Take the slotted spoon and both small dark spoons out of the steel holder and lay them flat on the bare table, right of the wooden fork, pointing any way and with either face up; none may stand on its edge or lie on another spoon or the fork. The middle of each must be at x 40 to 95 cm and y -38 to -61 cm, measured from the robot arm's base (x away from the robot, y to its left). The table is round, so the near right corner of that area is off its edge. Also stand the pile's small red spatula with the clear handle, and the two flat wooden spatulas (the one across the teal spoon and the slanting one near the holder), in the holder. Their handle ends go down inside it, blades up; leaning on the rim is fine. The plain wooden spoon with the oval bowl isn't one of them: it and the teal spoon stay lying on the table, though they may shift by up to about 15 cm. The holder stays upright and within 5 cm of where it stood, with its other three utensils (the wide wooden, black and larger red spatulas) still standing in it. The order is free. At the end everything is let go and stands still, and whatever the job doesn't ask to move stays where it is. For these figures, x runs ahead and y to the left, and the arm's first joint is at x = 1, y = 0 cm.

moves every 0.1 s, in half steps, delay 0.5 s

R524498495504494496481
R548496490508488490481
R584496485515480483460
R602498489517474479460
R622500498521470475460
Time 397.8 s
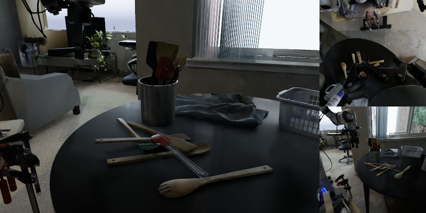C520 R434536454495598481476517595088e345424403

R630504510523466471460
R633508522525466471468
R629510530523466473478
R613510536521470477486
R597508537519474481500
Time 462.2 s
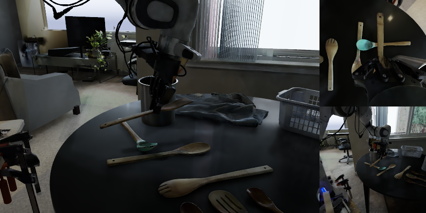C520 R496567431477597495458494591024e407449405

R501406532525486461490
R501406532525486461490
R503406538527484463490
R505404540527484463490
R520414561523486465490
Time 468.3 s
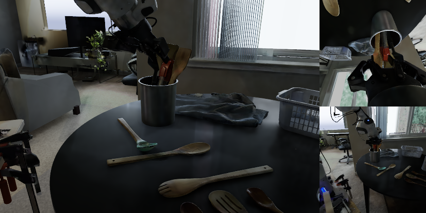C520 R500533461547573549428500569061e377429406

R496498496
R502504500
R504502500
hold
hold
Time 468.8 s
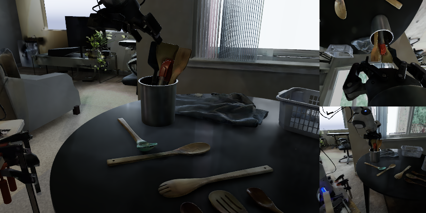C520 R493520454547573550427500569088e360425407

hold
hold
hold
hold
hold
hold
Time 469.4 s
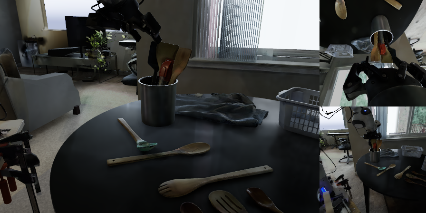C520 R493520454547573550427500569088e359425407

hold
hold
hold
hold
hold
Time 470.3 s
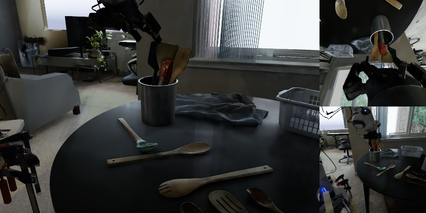C520 R493520454547573550427500569088e359425407

done
